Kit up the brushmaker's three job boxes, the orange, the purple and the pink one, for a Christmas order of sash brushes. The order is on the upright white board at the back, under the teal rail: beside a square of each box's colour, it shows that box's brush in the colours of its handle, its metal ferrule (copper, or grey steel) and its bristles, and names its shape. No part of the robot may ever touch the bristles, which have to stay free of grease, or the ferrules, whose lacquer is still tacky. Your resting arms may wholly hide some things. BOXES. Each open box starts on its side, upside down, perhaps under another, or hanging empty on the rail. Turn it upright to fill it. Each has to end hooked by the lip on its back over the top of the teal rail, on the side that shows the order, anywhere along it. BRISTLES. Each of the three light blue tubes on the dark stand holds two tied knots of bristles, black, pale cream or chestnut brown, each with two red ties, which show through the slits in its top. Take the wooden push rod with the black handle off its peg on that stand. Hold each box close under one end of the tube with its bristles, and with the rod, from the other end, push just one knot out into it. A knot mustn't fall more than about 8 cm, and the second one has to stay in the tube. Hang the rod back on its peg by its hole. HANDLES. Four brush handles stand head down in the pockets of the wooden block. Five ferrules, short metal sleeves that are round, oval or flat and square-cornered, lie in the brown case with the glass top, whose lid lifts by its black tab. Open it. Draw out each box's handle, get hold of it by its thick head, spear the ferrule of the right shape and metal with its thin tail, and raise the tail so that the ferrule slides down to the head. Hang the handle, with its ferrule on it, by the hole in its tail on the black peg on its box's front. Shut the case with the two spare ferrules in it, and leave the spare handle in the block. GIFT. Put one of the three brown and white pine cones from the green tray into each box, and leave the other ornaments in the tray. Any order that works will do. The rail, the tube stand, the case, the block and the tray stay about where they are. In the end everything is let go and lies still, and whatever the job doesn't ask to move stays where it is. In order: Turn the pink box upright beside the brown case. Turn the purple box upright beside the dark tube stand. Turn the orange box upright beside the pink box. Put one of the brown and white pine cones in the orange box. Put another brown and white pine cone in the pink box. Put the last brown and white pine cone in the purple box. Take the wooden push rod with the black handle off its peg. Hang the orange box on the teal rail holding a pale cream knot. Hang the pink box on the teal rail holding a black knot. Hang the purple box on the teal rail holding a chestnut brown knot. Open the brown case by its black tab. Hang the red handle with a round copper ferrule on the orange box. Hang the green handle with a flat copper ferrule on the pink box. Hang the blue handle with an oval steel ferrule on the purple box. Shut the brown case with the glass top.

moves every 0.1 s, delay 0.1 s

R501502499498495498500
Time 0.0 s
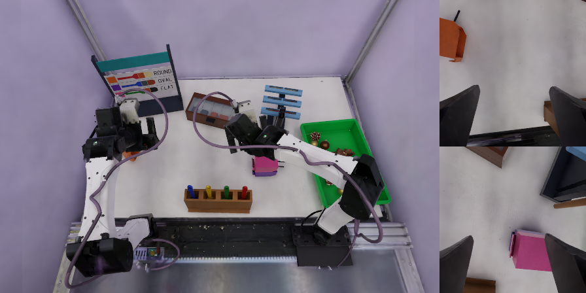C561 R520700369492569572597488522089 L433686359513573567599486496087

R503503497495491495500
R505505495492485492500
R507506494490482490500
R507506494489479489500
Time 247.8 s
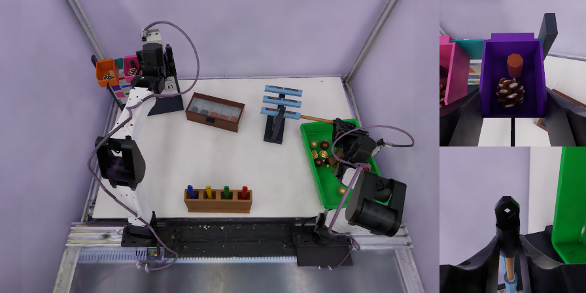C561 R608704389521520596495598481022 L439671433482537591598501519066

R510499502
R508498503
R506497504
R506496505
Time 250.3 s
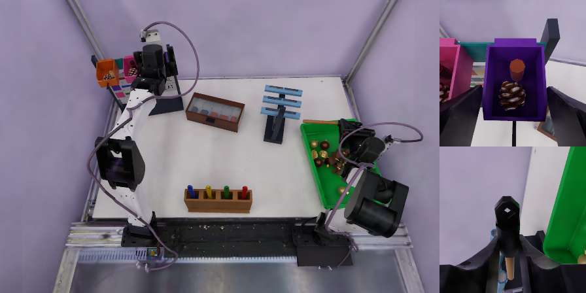C561 R610702388520516597514597481022 L438670433480534592598501521080

R479511486493501479490 L508493468497502500500
R477510486493502478490 L511493465498501495500
R474511485493503477490 L514502465497501490500
R464511484492502474490 L516524466494501483500
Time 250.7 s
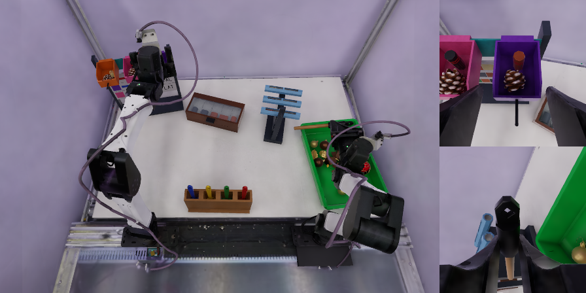C561 R601701386520513597536591480022 L439663424481530593598499521080

R459510483492501472490 L519533469493501478500
R479511485492504479490 L517530481493501481500
R483513484492505479490 L521532484494502478500
R481515484491506478490 L525534485495502476500
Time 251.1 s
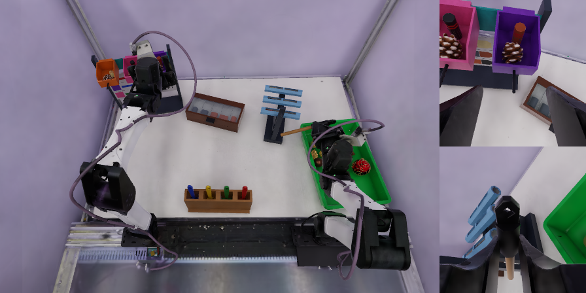C561 R586698383516509598558580483022 L441666415483533593596484523080

R484515486492505481490 L523533485495503479500
R476513485492503479490 L526530486497502477500
R480511485492504477490 L528526487499502475500
R485509486493505480490 L525524489499502479500
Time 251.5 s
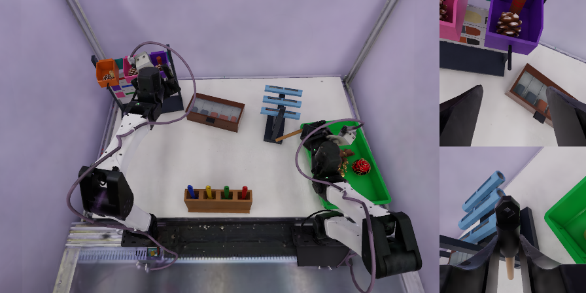C561 R577698381516510598571568481022 L445674410489538592591467525080

R478504486494503478490 L526527488498502477500
R480499488495505476490 L528527489499502475500
R485497491496505480490 L524525490498502479500
R479497491495503478490 L527528488498502476500
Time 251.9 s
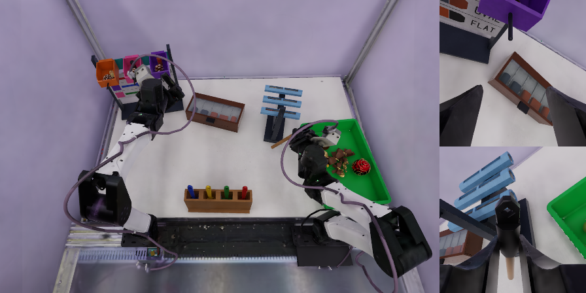C561 R566699377514510598584552483022 L450681406495540592583450526080

R481499491494504476490 L529528488499502474500
R475499492493504472490 L532534483498502470500
R470499493493502469490 L534537482498502469500
R481501497493504469490 L534534483498502467500
